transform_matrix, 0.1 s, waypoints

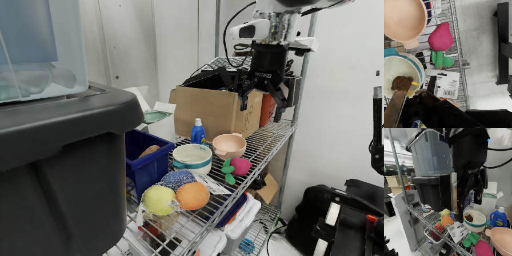R 546 -105 209, 7 -6 -100, -99 8 -8, 84. Camera 344 340 360, 65 -67 -37, -72 -69 -1
matrix: -0.080 -0.994 0.074 0.546 -0.996 0.076 -0.055 -0.105 0.049 -0.078 -0.996 0.209; gripper: 0.084

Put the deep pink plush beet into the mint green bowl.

matrix: 0.184 -0.977 0.108 0.584 -0.983 -0.186 -0.008 -0.132 0.028 -0.105 -0.994 0.148
